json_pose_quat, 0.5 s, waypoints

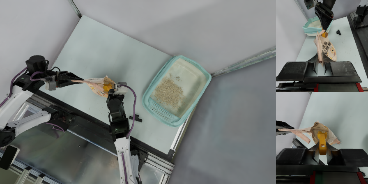R 316 -10 237, 60 62 -50, 43 -78 -45, 21. L 295 168 266, 23 -96 -13, -91 -17 -38, 12. Camera 313 -176 907, 11 4 -99, 44 -90 1
{"right": {"position": [0.316, -0.010, 0.237], "rotation": [0.313, -0.860, -0.112, -0.388], "gripper": 0.021}, "left": {"position": [0.295, 0.168, 0.266], "rotation": [0.300, 0.490, -0.572, 0.586], "gripper": 0.012}}

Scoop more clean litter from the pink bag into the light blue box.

{"right": {"position": [0.313, -0.003, 0.233], "rotation": [0.312, -0.857, -0.056, -0.407], "gripper": 0.000}, "left": {"position": [0.294, 0.168, 0.262], "rotation": [0.300, 0.503, -0.569, 0.577], "gripper": 0.000}}
